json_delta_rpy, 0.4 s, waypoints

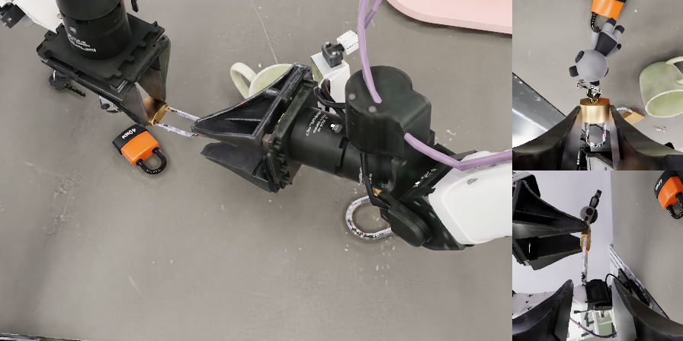R 230 68 163, 40 89 -21, -11 -18 -98, 41. L 261 147 166, 1 4 -100, 90 -43 -1, 29. Camera -114 -10 728, 48 5 -88, 8 -100 -1

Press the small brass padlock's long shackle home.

{"right": {"position": {"x": 12.4, "y": 20.6, "z": 3.6}, "rotation": {"roll": 0.6, "pitch": -2.1, "yaw": 0.0}, "grip": 0.44}, "left": {"position": {"x": 0.8, "y": -1.2, "z": -1.7}, "rotation": {"roll": -0.1, "pitch": 0.2, "yaw": -0.3}, "grip": 0.00}}
